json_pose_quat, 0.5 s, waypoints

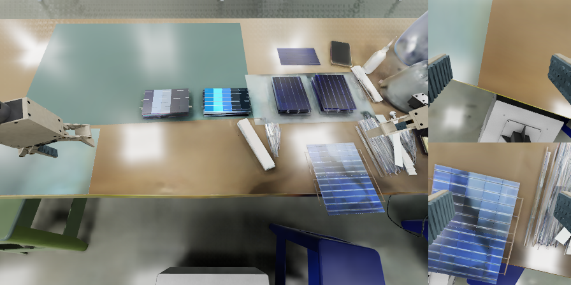R 636 -439 133, 25 7 -96, 25 -97 0, 76. L 580 337 134, 16 6 -98, 34 -94 0, 76. Base. Head 0 62. Camera 382 0 541, 47 0 -88, 0 -100 1
{"right": {"position": [0.636, -0.439, 0.133], "rotation": [0.019, -0.983, -0.127, -0.131], "gripper": 0.076}, "left": {"position": [0.580, 0.337, 0.134], "rotation": [0.015, -0.981, -0.171, -0.086], "gripper": 0.076}, "base": [0.000, 0.000, 0.000], "head": [0.000, 1.081]}

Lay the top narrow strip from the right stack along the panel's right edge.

{"left": {"position": [0.580, 0.337, 0.133], "rotation": [0.014, -0.981, -0.171, -0.086]}, "base": [0.024, 0.004, 0.000], "head": [0.000, 1.079]}
